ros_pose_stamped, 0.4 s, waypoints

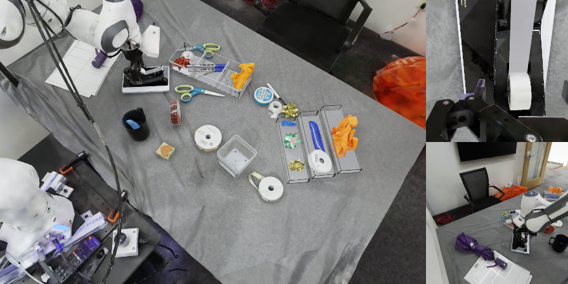R 571 202 61, -1 -2 -100, -74 -67 2, 88. Camera 166 -514 985, 35 29 -89, 64 -77 0
pose: {position: {x: 0.5713, y: 0.2018, z: 0.0608}, orientation: {x: 0.913, y: -0.407, z: 0.000, w: 0.013}}
gripper: {position: 0.0881}

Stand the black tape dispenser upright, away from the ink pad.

pose: {position: {x: 0.5788, y: 0.2043, z: 0.0522}, orientation: {x: 0.915, y: -0.403, z: -0.001, w: 0.003}}
gripper: {position: 0.0882}
